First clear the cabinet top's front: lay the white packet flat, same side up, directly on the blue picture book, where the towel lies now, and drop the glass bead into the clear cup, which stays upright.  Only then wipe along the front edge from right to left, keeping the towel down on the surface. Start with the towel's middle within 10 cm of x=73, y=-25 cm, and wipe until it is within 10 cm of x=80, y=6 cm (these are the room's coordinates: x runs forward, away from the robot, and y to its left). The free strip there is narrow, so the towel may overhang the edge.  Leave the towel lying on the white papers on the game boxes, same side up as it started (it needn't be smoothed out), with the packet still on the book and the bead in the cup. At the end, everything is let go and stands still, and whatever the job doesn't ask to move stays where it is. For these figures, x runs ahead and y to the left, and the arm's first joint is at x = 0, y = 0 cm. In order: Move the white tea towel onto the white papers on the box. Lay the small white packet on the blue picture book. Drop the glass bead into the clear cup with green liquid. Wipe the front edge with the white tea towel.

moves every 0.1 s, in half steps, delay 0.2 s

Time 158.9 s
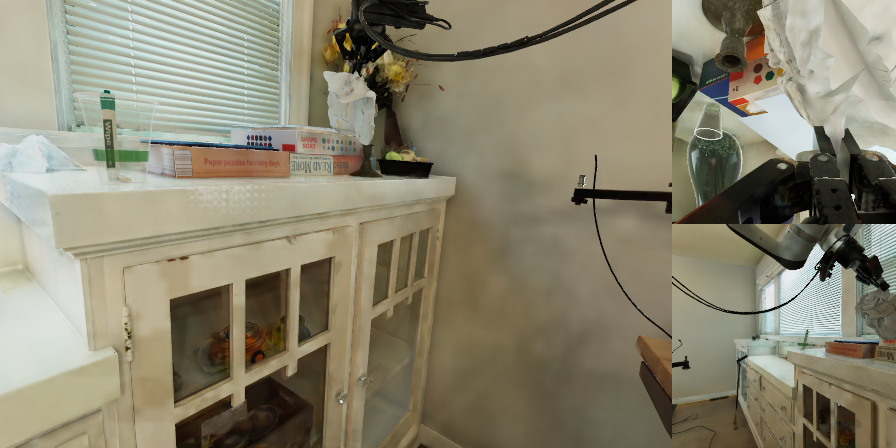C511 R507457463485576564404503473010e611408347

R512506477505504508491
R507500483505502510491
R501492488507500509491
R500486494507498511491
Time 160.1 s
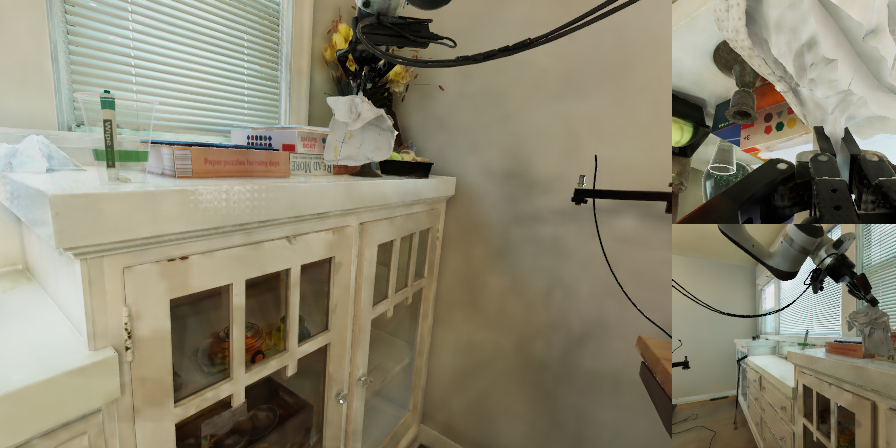C511 R510468457489577563403505477010e613407345

R494466502507498511491
R496470500507498509491
R498480498505498508491
R500490498
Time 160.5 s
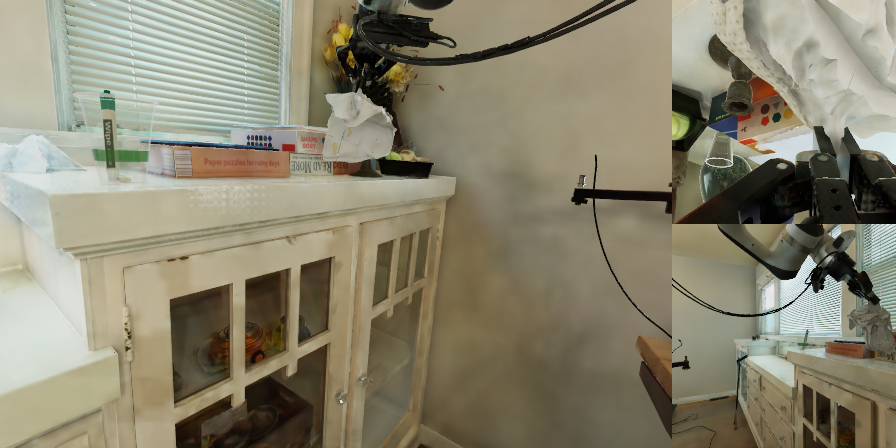C511 R509465458486576564403502477010e613406345

hold
hold
hold
hold
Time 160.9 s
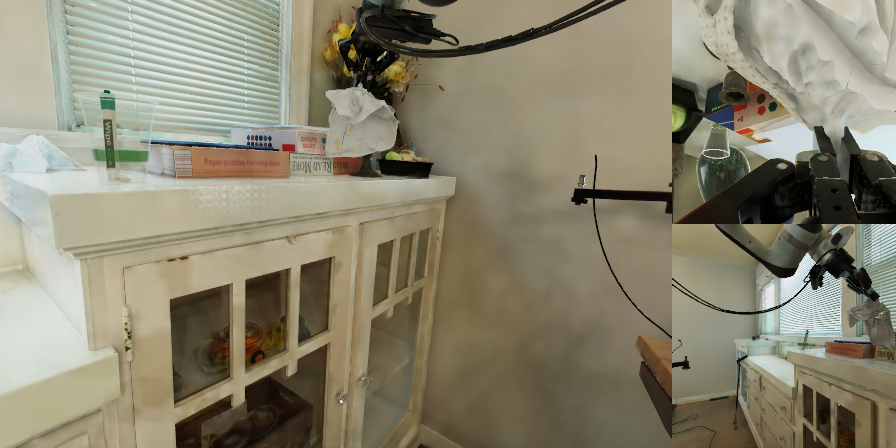C511 R509463457484574565403500476010e615405344

hold
hold
hold
hold
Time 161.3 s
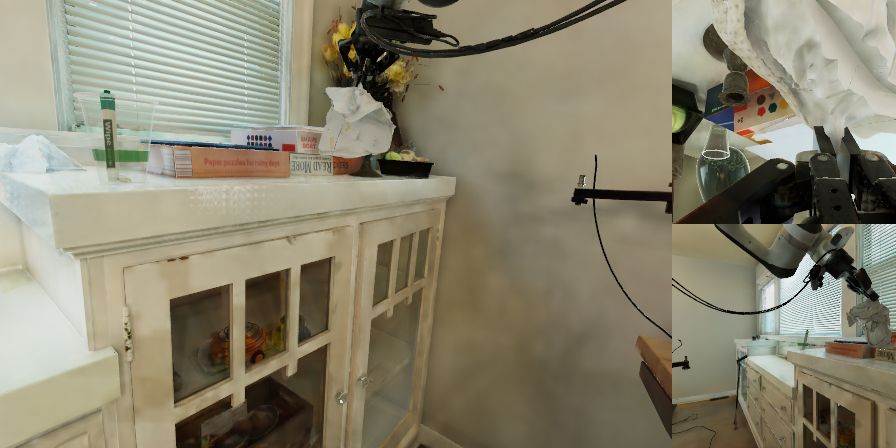C511 R509463457484574565403500476010e615405344

hold
hold
hold
hold
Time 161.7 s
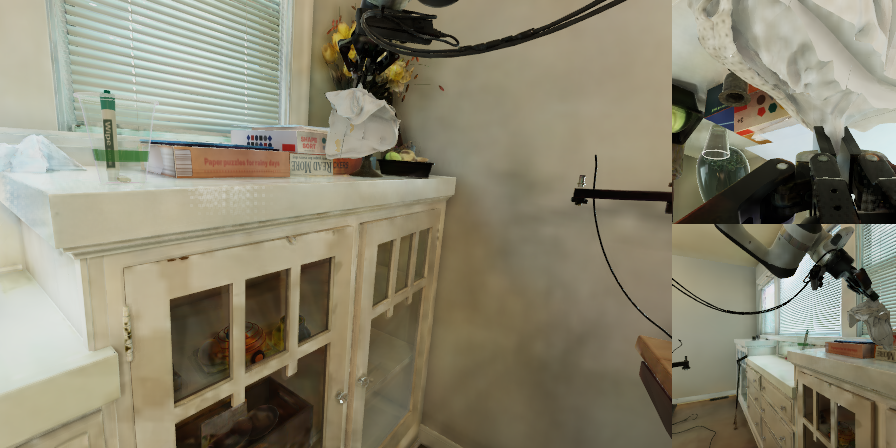C511 R509463457484574565403500476010e615405344

hold
hold
hold
hold
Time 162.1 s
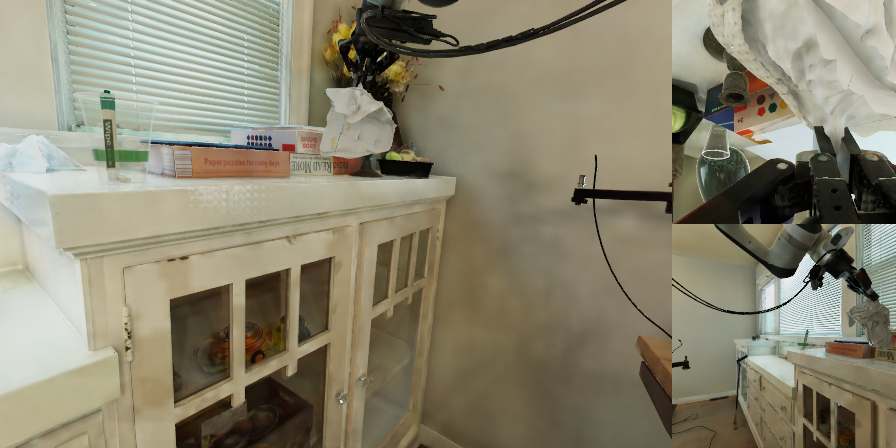C511 R509463457484574565403500476010e615405344

hold
hold
hold
hold
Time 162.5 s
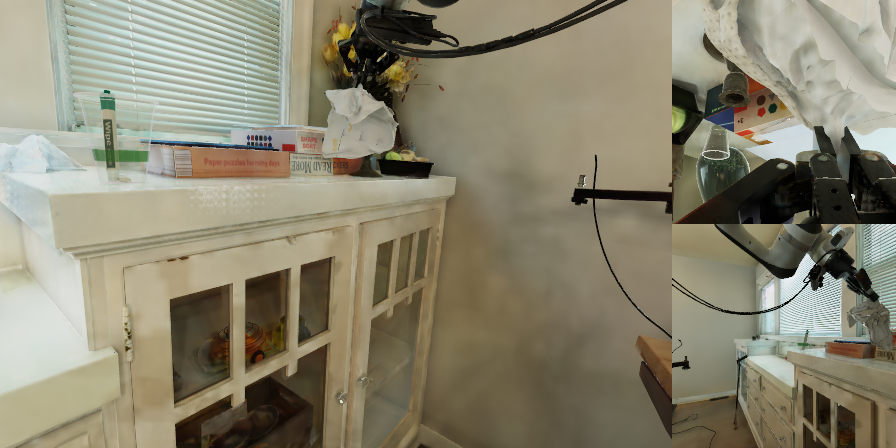C511 R509464457484574565403500476010e615405344

hold
hold
hold
hold
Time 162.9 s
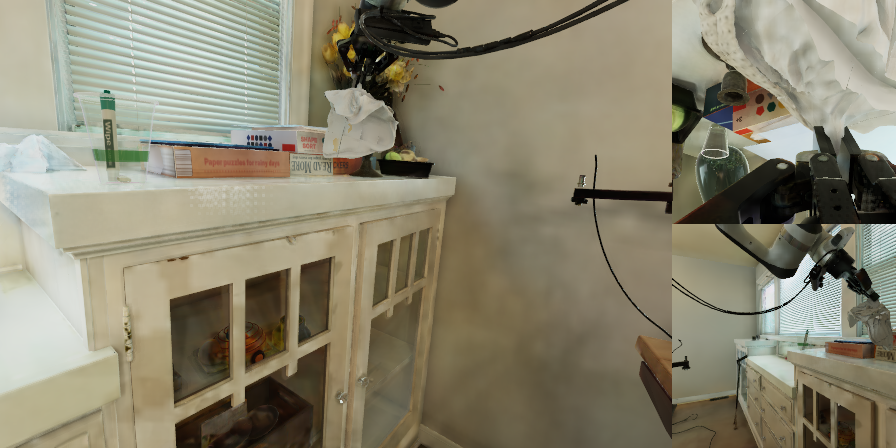C511 R509463457484574565403500476010e615406344

hold
hold
hold
hold
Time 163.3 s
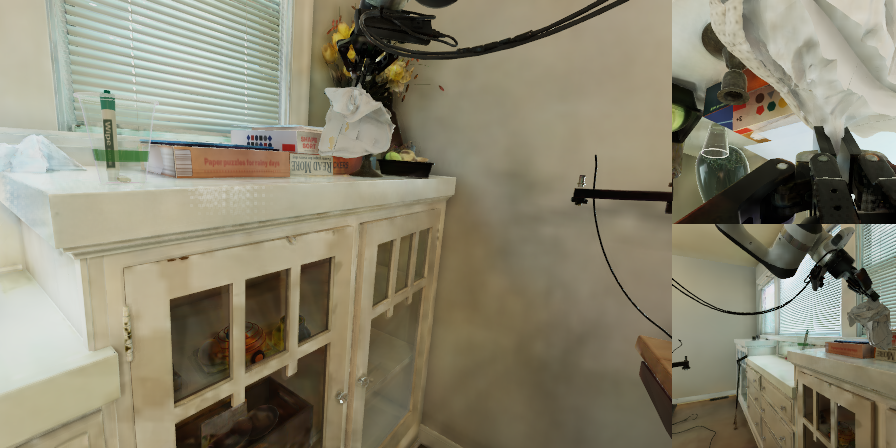C511 R509463458484574565403500476010e614406344

hold
hold
hold
hold
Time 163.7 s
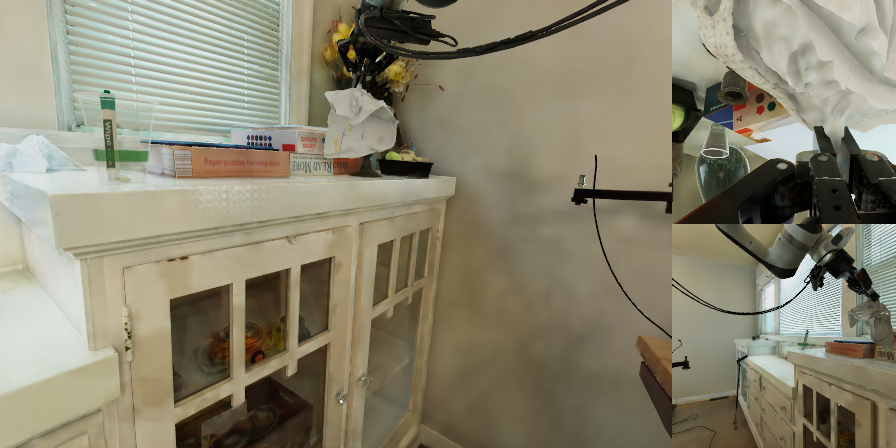C511 R509463458484574565403500476010e614406344

hold
hold
hold
hold
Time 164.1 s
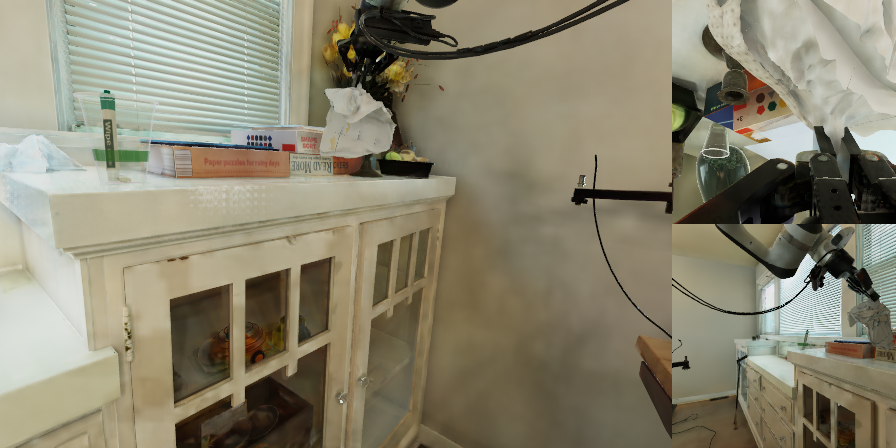C511 R509463458484574565403500476010e614406344

hold
hold
hold
hold
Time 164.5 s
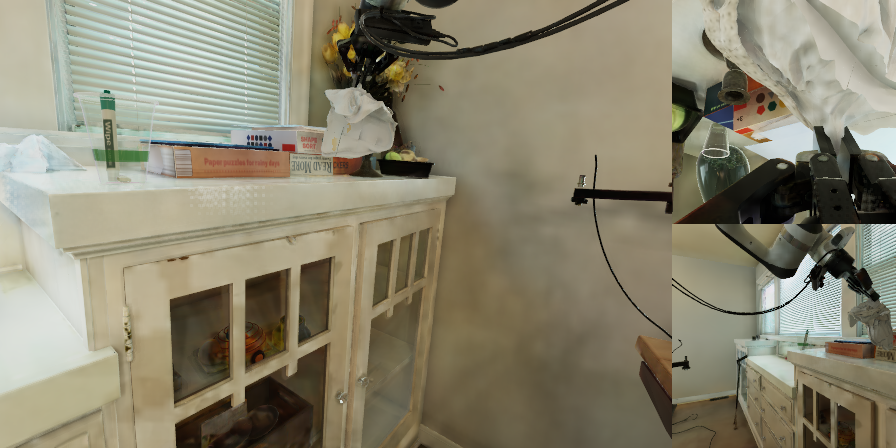C511 R509463458484574565403500476010e614406344

hold
hold
hold
hold
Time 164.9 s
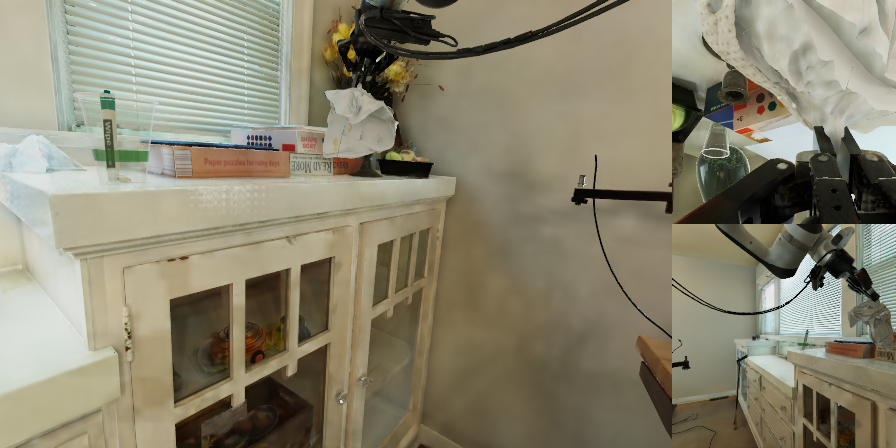C511 R509463458484574565403500476010e614406344

hold
hold
hold
hold
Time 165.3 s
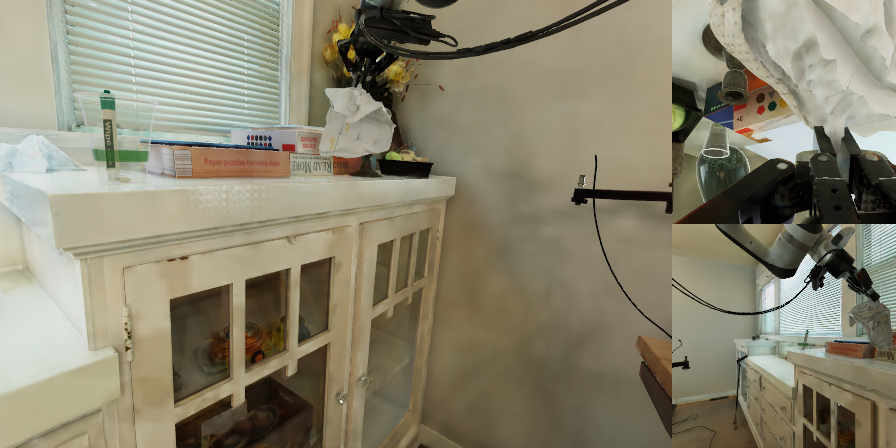C511 R509463458484574565403500476010e614406344

hold
R492522495
R483546491
R475568484
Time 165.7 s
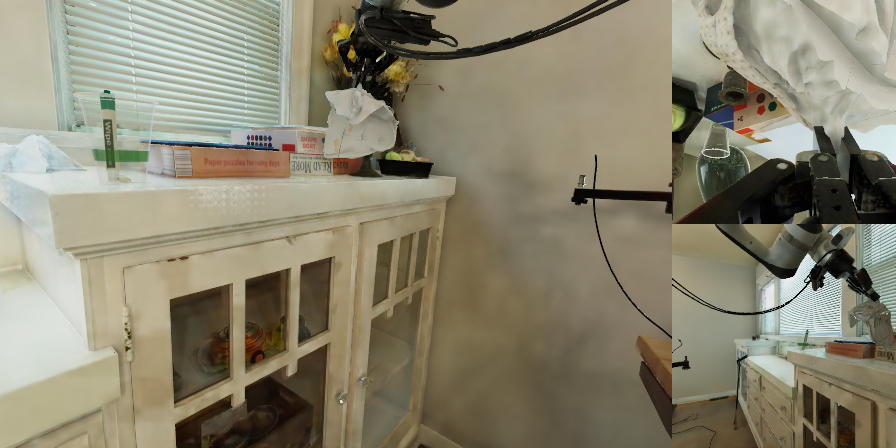C511 R509463458484574565403500476010e614406344

R466582481
R457578469
R450570458
R445550442
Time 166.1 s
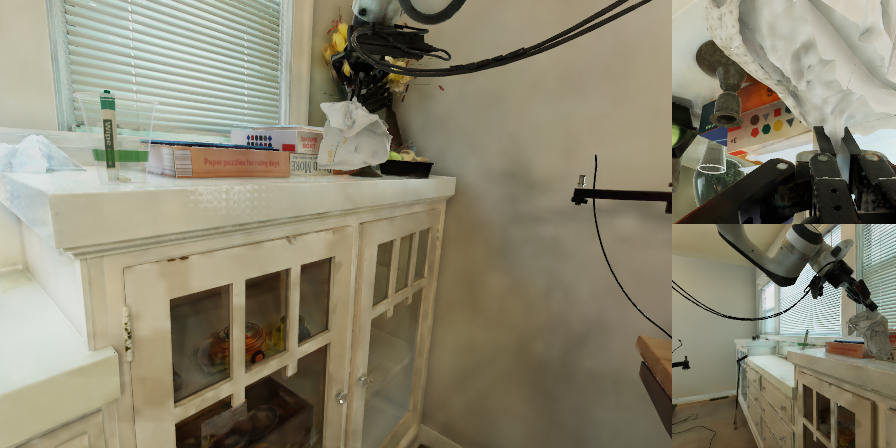C511 R506472456486575565403501477010e611407345

R442536432
R442526426
R446522426
R448522428
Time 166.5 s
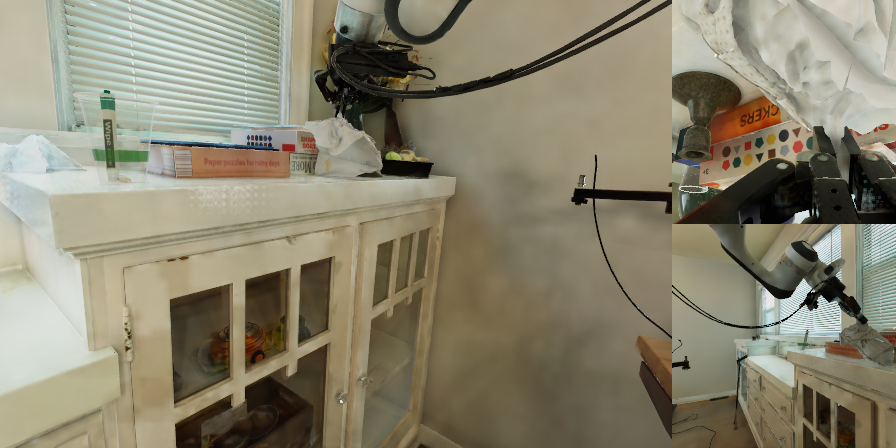C511 R498480449485575565403501476010e607409344

R450522430
R453522436
R453520442
R472522470
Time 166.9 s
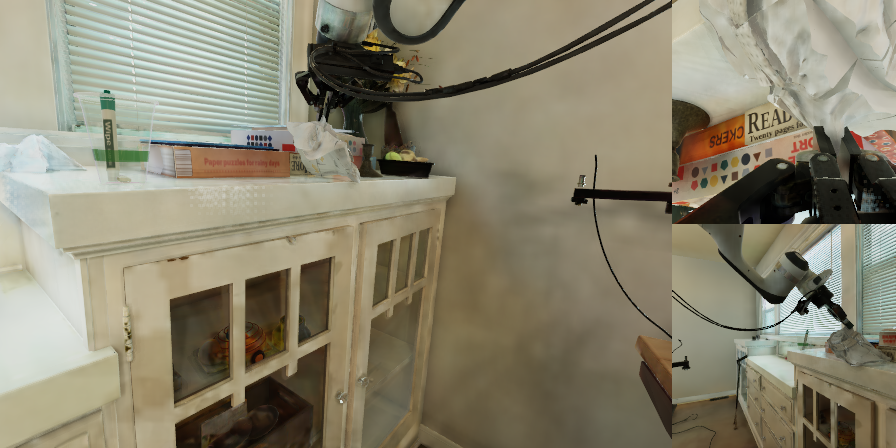C511 R490484437483575564403500475010e604410342

R490524495
R512528523
R525530538
R532534548
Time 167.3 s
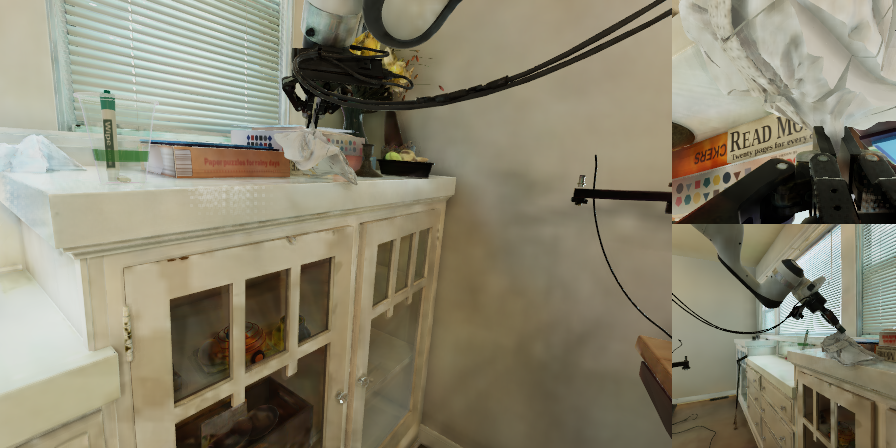C511 R486488432484575564403500476010e601412341

R534538549
R535544541
R533546534
R522536518
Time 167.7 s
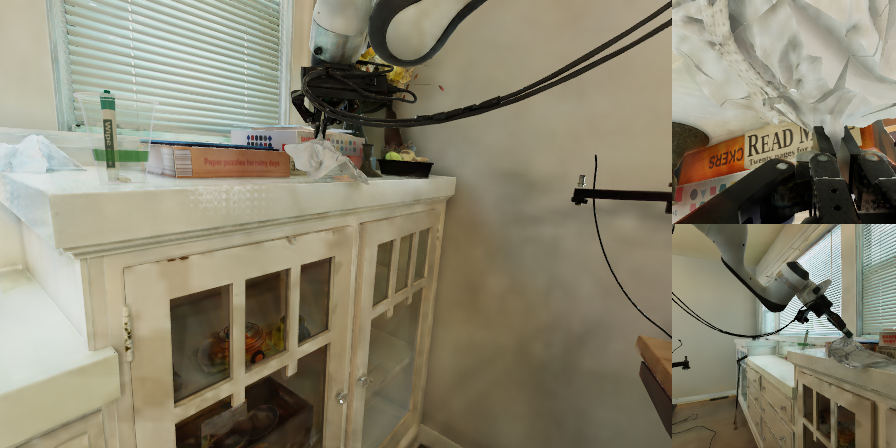C511 R491492439486575565403501477010e601412343

R517534511
R512532505
R512532505
R510528503
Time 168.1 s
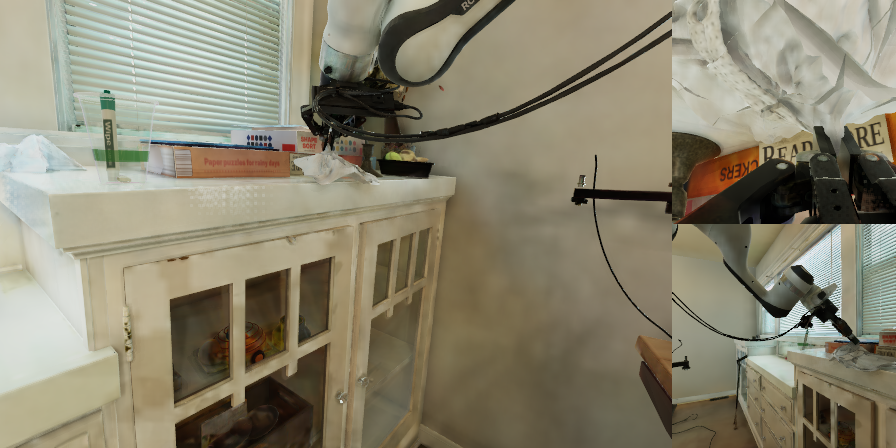C511 R495497444486575565403502477010e600413344

R510524503
R508522503
R510522503
R510524503
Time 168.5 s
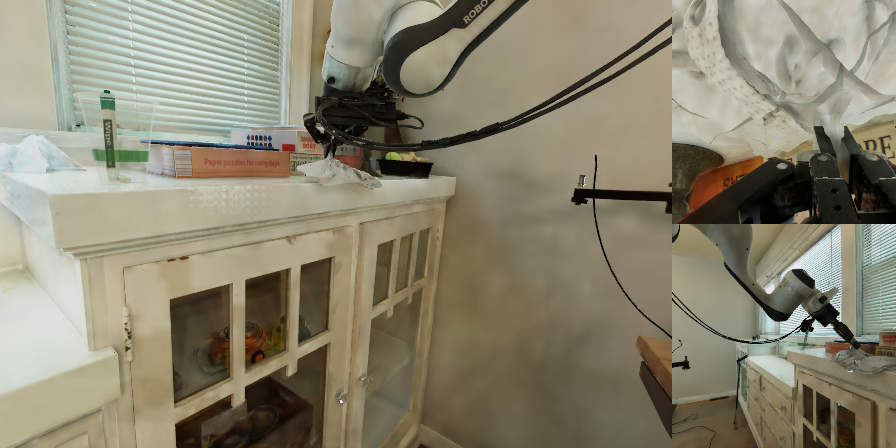C511 R496501445486575565403502477010e600414345

R510524503
R508520501
R506514498
R504510496
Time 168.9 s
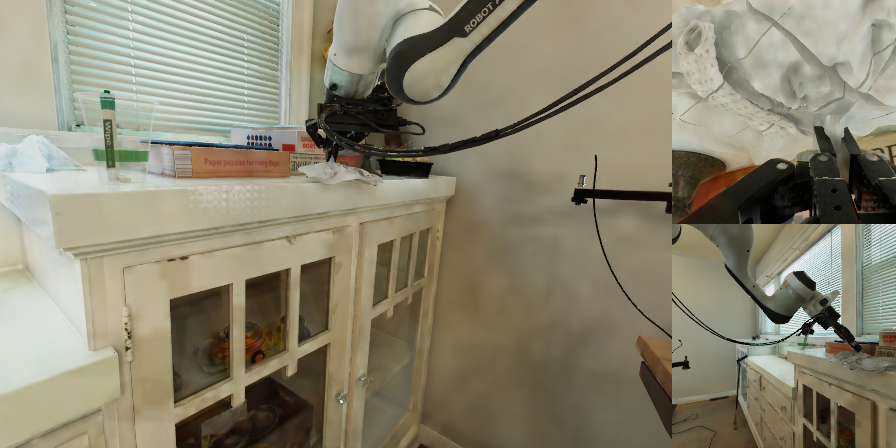C511 R497503446486575565403502477010e600414345

R504506496
R504506496
R504506496
R504506496
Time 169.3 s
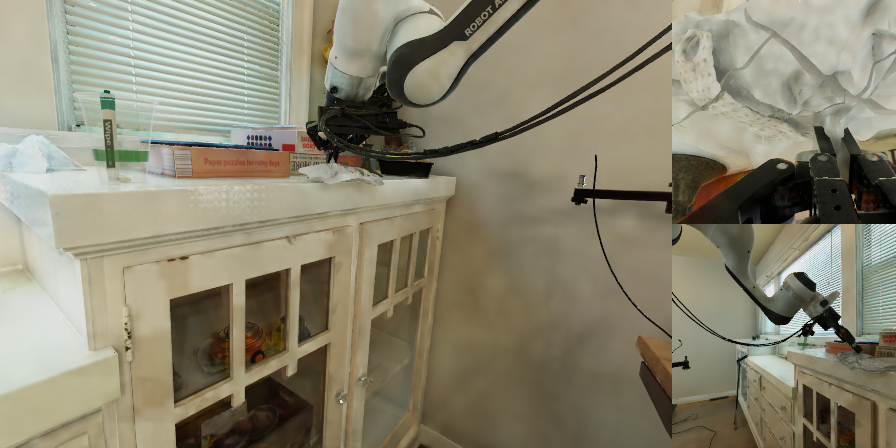C511 R497504446486574565403501477010e599414346

R506504496
R506502494
R506500494
R506500494
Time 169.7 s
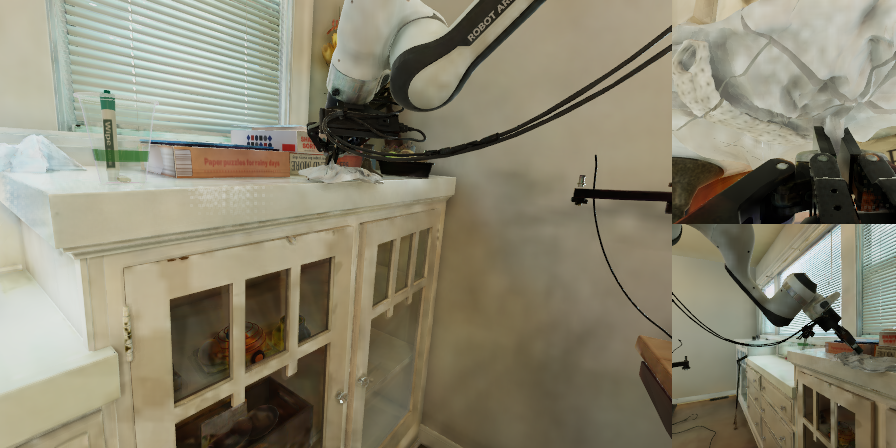C511 R497505446484574565403500476010e599414346

R506498494
R504498496
R504498496
hold
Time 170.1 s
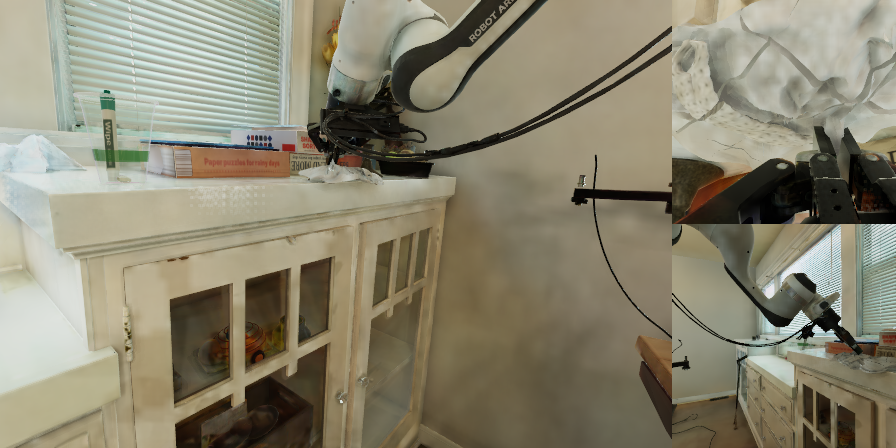C511 R497505446483574565403500476010e600414345

hold
hold
hold
hold
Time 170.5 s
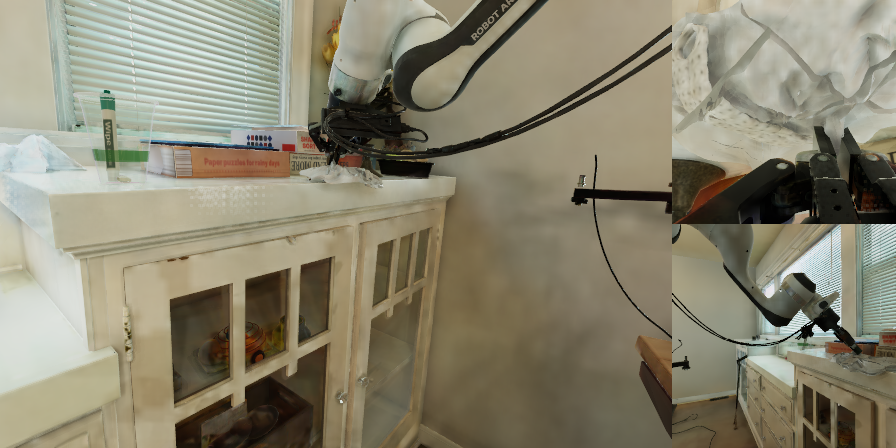C511 R498505445483574565403500476010e600414345

hold
hold
hold
hold
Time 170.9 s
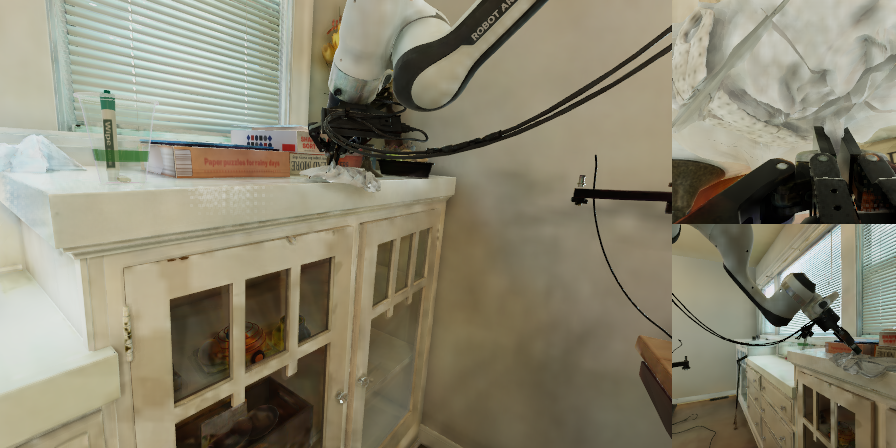C511 R498505445483574565403500476010e600414345

R493512483
R485524463
R469524442
R456522427
R446518422
R440516421
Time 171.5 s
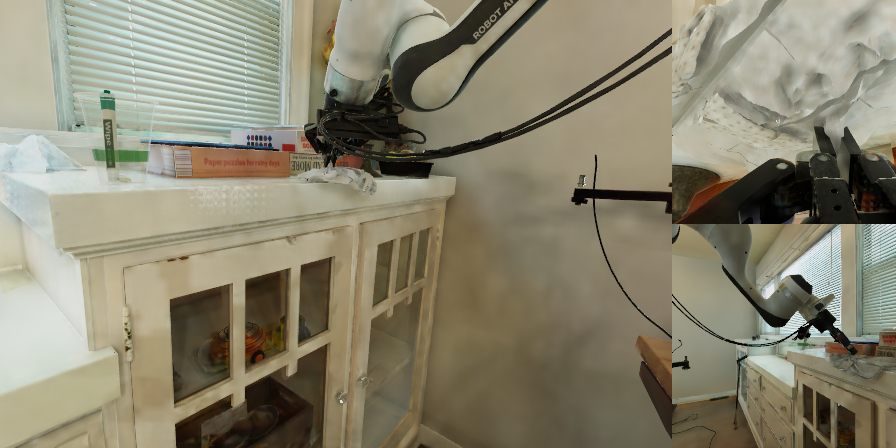C511 R495506441484574565403500476010e599414344

R434514423
R430514425
R426514430
R422514432
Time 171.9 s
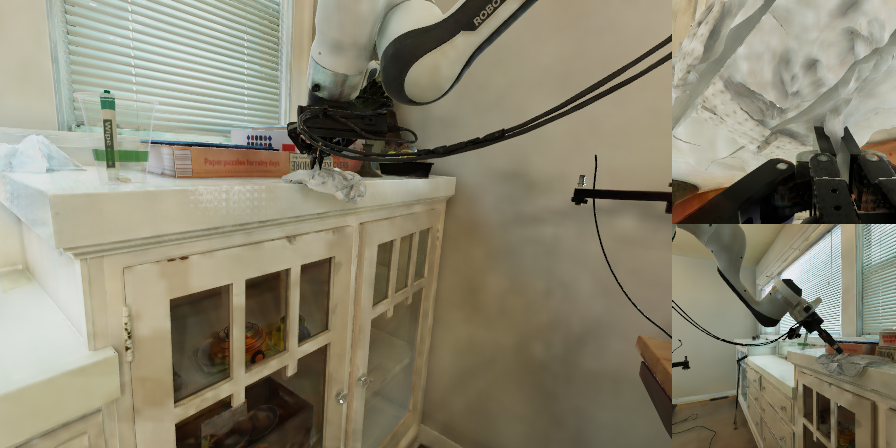C511 R489506428484574565403500476010e598414340

R419516434
R417516434
R415516435
R414516433
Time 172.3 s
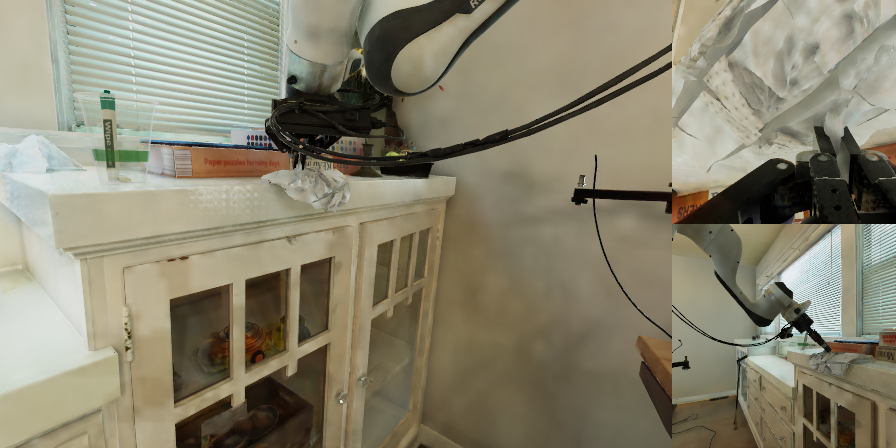C511 R481506417484574565403501475010e595415336

R412518433
R412518431
R412518431
R412518431
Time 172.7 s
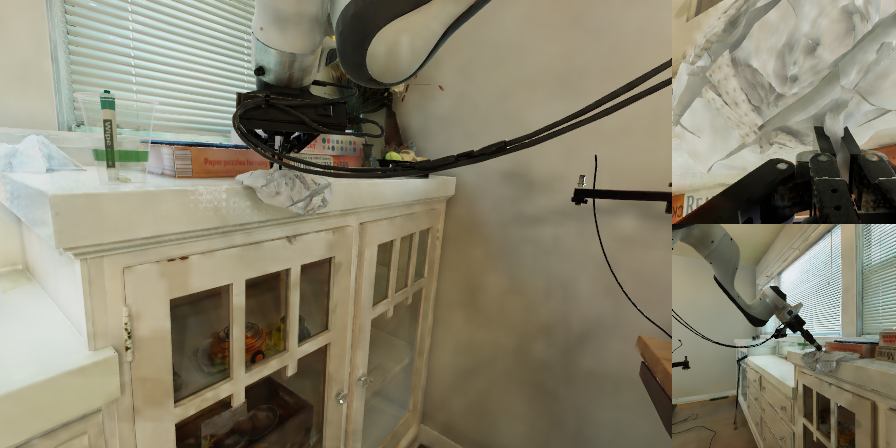C511 R473506406484574566403501475010e591418333

R419516436
R423512444
R443492468
R463472491
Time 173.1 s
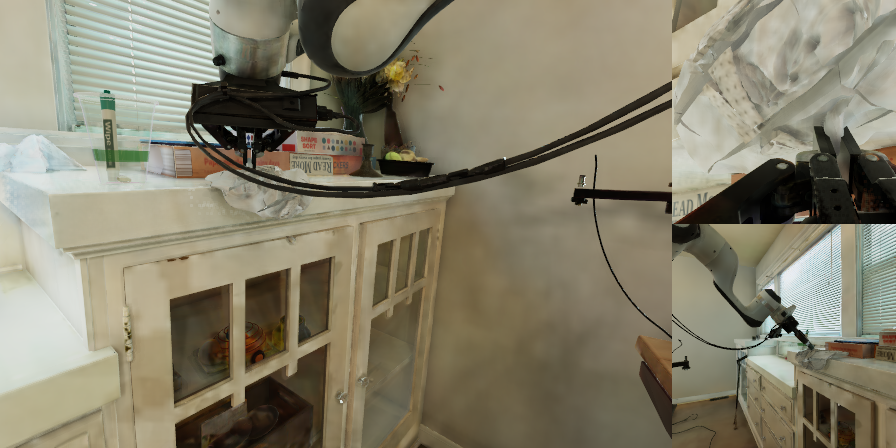C511 R464506395484573566403501475010e587421330

R485436515
R502408530
R515386537
R525372542494496498491
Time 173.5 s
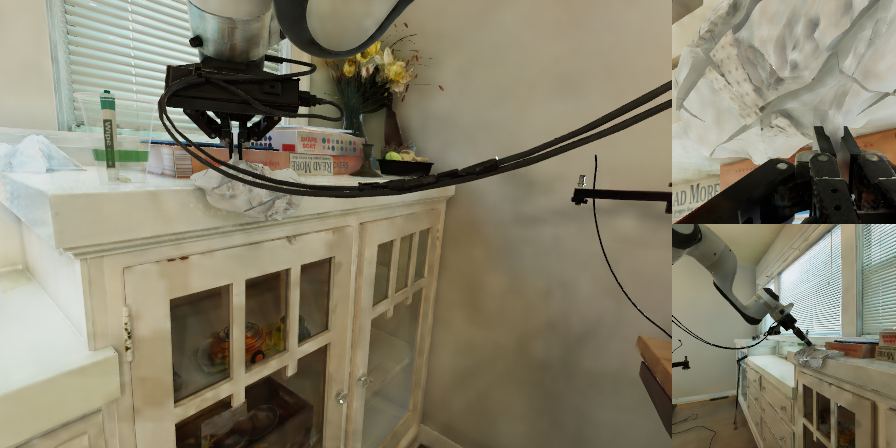C511 R461500393484573567403500477010e586422329

R529368540494496498491
R531370538494496498491
R529376536494496498491
R527382534494494498491
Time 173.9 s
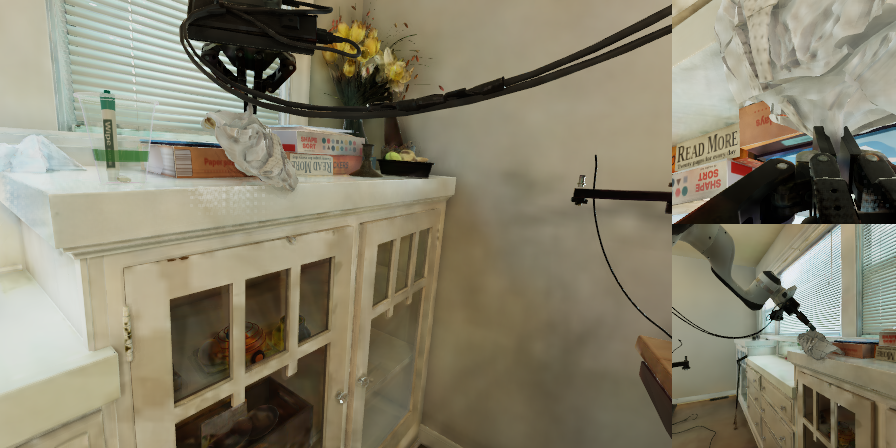C511 R465481399485573567402500478010e592417330

R518404529494494498491
R512422523496494498491
R499456514496496498491
R491480507496496498491
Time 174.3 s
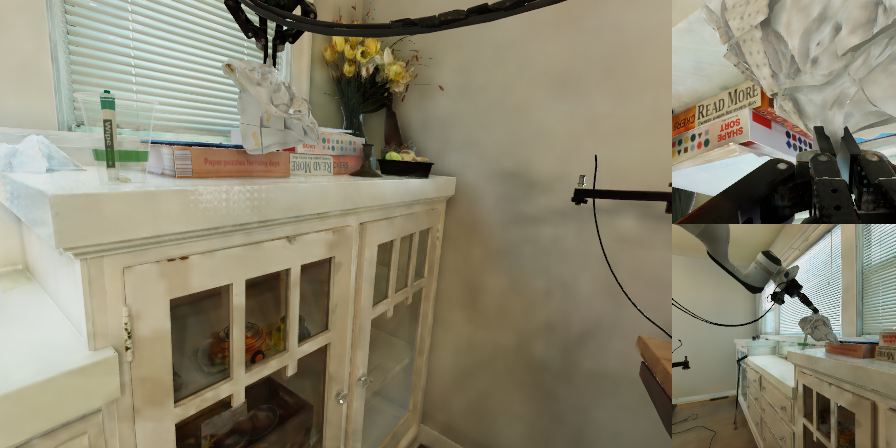C511 R471464404485573567402500478010e598412332

R484496503496496498491
R482502501496494498491
R482502501496494498491
R482502501496494498491
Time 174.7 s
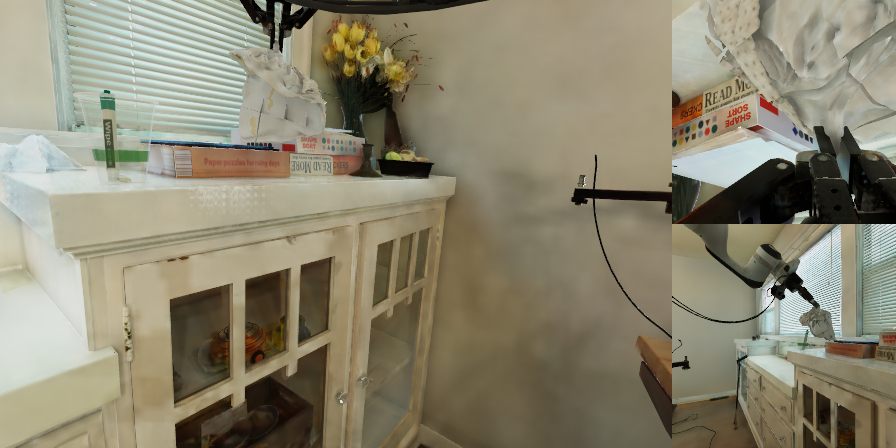C511 R473460405485573567402500478010e600411332

R482500503
R484500505
R486502505
R490502503
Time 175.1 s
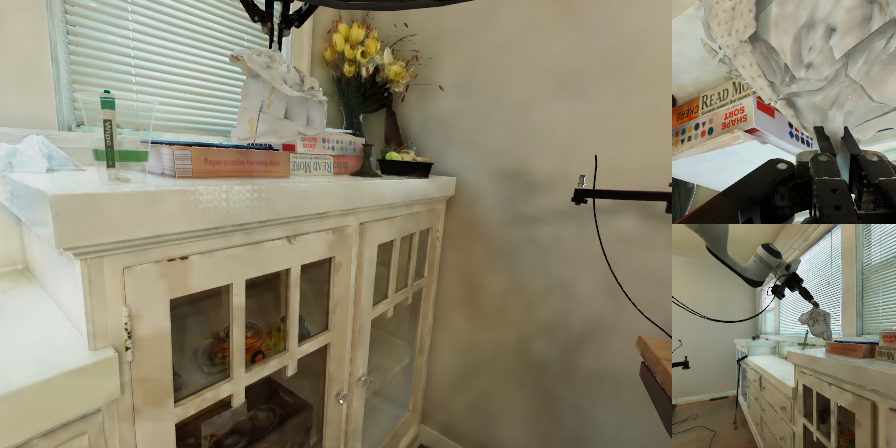C511 R472459405485574565403500476010e599411332

R492502501
R496500498
hold
hold
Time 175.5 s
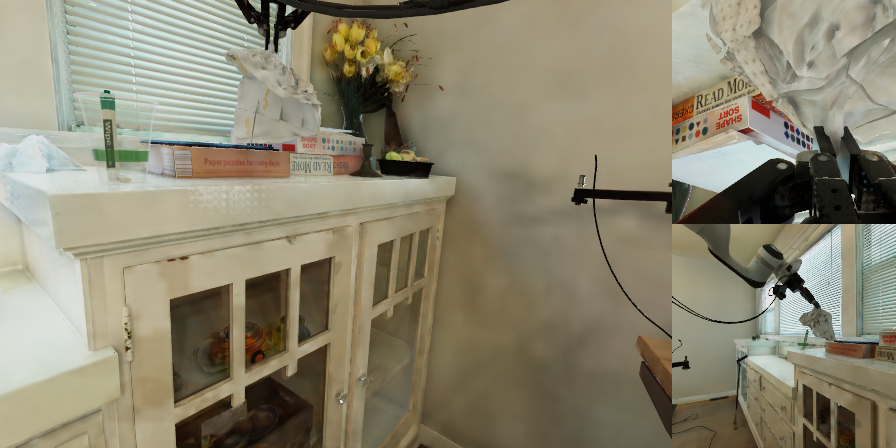C511 R471460405484574565403501476010e598412333

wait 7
R512482519500492502491
R519462539502486502491
R533436568502474502491
R549418586502466502491
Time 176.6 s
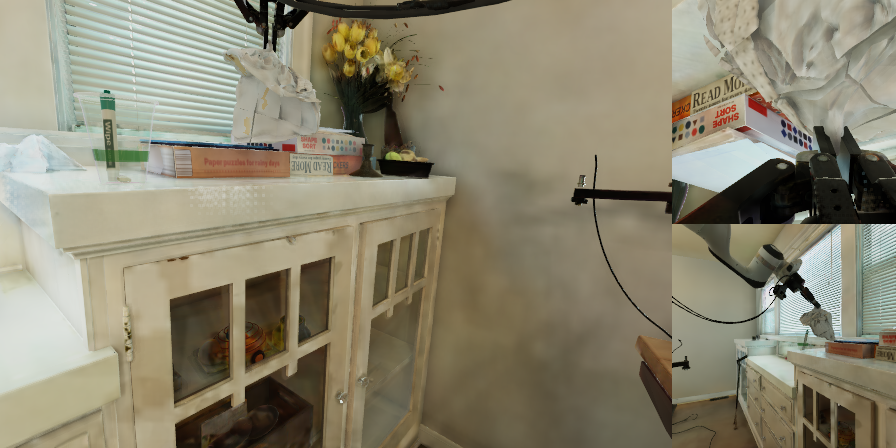C511 R470459406483574565403500474010e598412333

R555424588502464500491
R557436580502466500491
R550454570502466500491
R535478541500474498491
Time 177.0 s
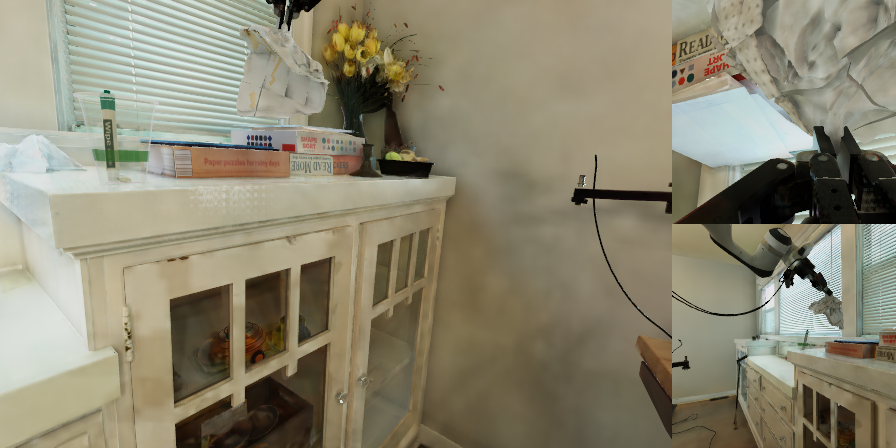C511 R474446421472572563408499461010e604409337

R532490544500484498491
R528494552500492498491
R527494566
R523494556
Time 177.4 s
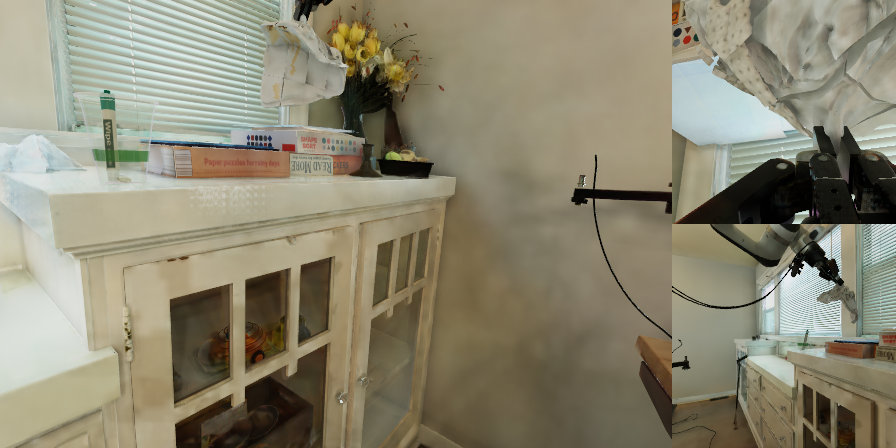C511 R479440431465572560413500451010e609407340

R519494567502498500491
R516496573
R513500587504500502491
R506502572
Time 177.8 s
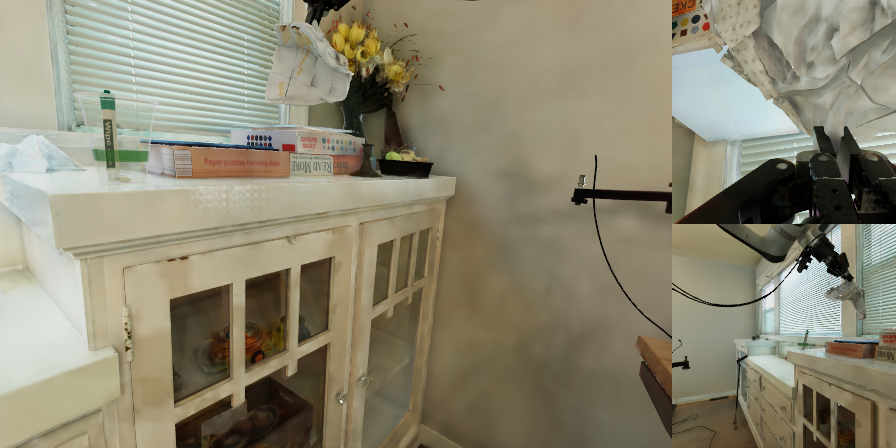C511 R484439440465572560414499450010e610407342

R504504578
R502504580
R505502592
R502500578
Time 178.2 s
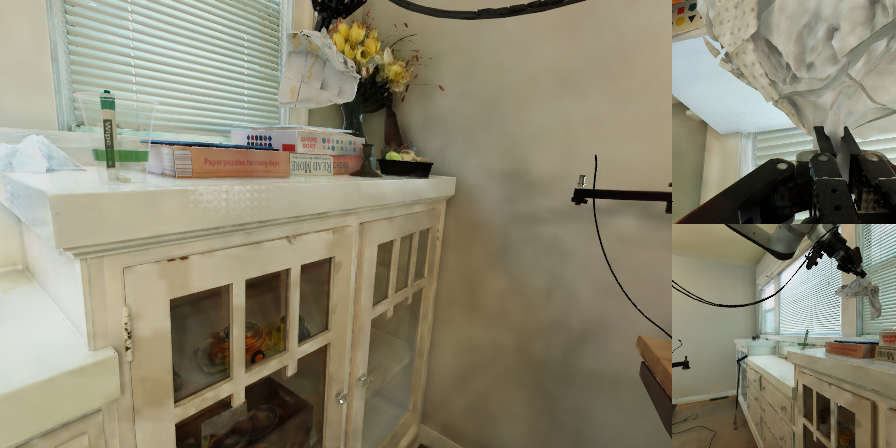C511 R488439450465571560413499450010e609408345

R503500582506500500491
R501502584
R503502592
R500502576
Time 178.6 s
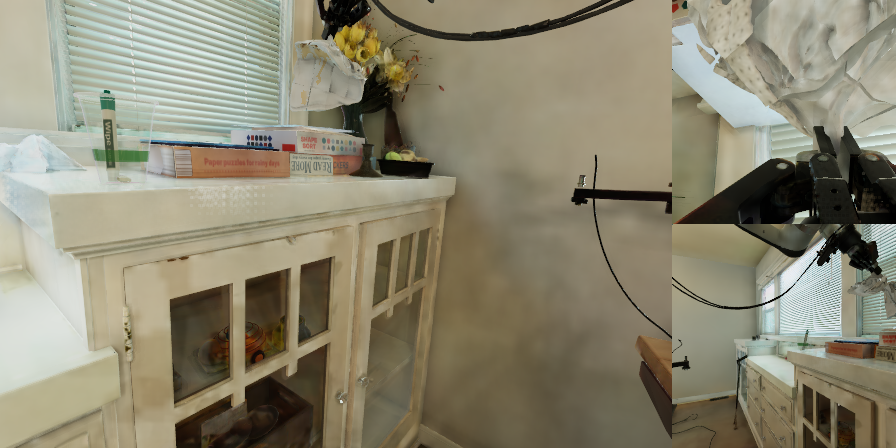C511 R491439462465571561413499451010e607411350

R500502580504500502491
R499500582
R501500592504500502491
R498502576
